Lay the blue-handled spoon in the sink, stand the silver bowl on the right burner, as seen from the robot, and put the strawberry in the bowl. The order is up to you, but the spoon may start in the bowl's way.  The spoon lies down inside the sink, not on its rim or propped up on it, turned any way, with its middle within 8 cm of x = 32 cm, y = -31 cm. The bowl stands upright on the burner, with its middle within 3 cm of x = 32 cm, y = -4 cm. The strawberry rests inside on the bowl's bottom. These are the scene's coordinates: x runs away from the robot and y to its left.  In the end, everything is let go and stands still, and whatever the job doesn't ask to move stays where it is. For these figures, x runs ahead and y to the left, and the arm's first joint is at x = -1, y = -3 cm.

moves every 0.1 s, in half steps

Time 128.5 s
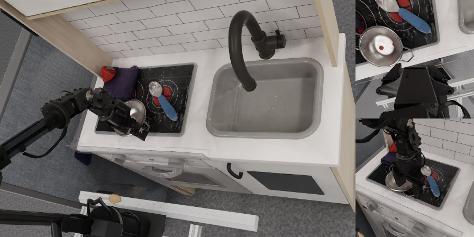C553 R393654330504600494411506546056

R507506510504484501490
R513510520508468502490
R517514526508464502494
R520514525508466502500
R520514525508466502500
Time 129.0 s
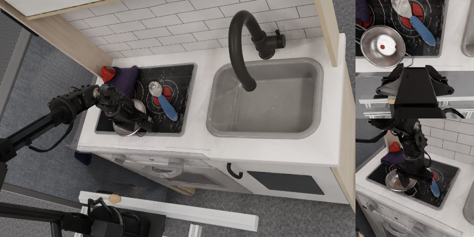C553 R396656334504600499402504517047

R519514526510466503500
R519514526509466505500
R520516525507468504500
R520516525508468502500
R520514525510466503500
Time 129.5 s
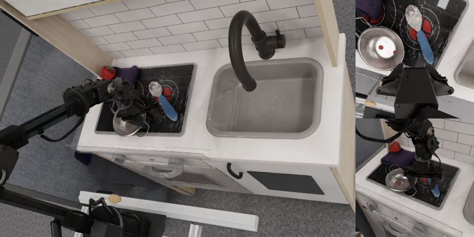C553 R400659340499600506402500483047

R520514525509466505500
R520514525507470504500
R516510517506484502500
R513508514506486502500
R511506514506484502500
